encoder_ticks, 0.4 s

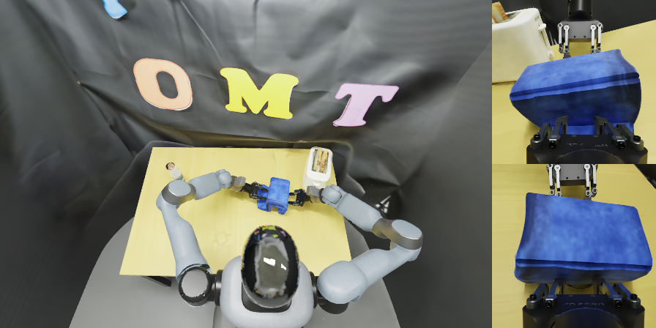R joints 7 31 -67 89 40 -5 -32, 506 -149 53, 26 63 -73, 97 -20 16, 39. L joints 155 64 -80 -66 -64 -25 37, 522 -44 59, -3 -82 -58, -97 17 -19, 39. Camera -94 38 1371, 53 3 -85, 2 -100 -2
2132,2402,1289,3059,2507,1992,1681,39,3810,2781,1137,1300,1319,1767,2466,39

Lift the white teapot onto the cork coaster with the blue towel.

2128,2414,1291,3062,2510,1999,1687,40,3824,2791,1133,1304,1316,1754,2466,40
